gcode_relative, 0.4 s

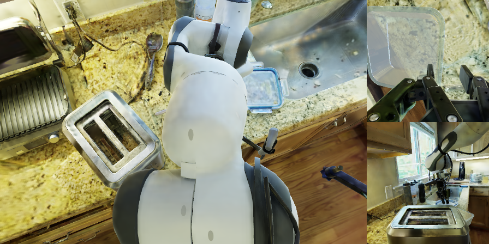R 558 -185 114, -28 13 -95, 86 -40 -31, 40. Camera 216 6 883, 37 -10 -92, -26 -97 0

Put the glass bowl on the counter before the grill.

G91 G1 X-0.4 Y0.2 Z-1.3 A0.0 B0.0 C0.0 S39.7
